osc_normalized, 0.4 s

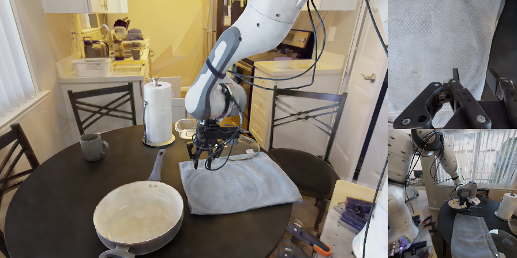R 546 -78 107, 6 9 -99, 65 75 11, 45. Camera 135 564 600, 52 -75 -42, -82 -57 -1

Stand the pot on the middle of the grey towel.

[-0.055, 0.280, 0.002, 0.020, -0.006, -0.045, -0.01]
